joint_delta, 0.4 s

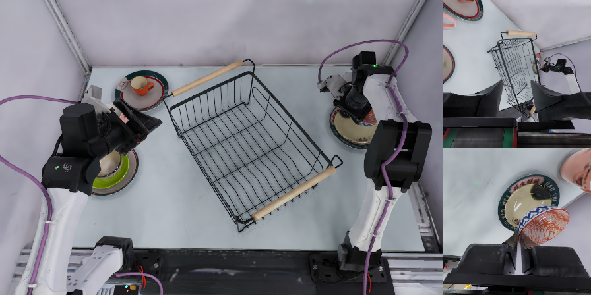R joints -5 117 101 -59 3 -55, 431 -383 104, 25 -8 -96, 72 -65 24, 5. L joints -4 52 61 -38 17 -45, 269 215 296, 82 -36 -44, 11 -67 74, 65. Camera -176 13 958, 51 3 -86, 2 -100 -2

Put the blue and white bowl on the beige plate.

R501498497501497500495 L507497496512515504501
